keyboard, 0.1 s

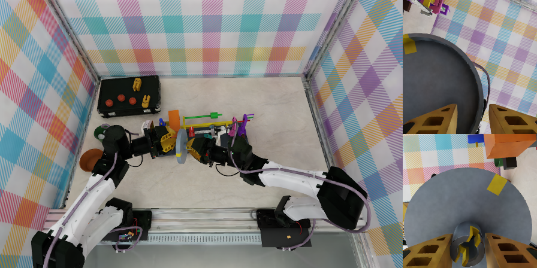R -48 728 368, -93 12 35, 10 99 -8, 26. L -102 680 381, 92 9 37, -5 -93 37, 26. Camera 960, -1 87 50, 100 1 0

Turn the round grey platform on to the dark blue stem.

R> x26 L> d1 f1 w1
